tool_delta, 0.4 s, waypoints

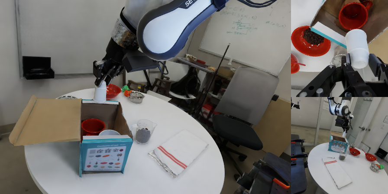R -94 221 526, -29 93 23, -59 1 -81, 33. Camera 490, 11 41 91, 97 -25 0

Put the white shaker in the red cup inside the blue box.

R498504506499499500467
